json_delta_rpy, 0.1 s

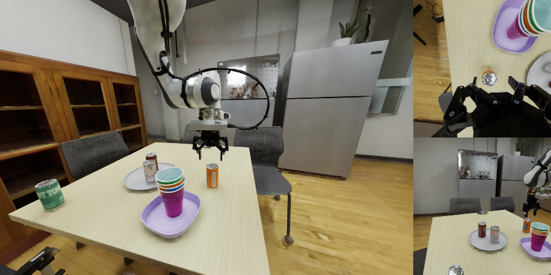R 609 -186 144, -5 -1 -100, -3 100 -1, 87. Camera 101 -292 388, 94 22 -27, 22 -97 -3

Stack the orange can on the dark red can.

{"arm": {"position": {"x": 0.0, "y": -0.9, "z": -2.9}}}
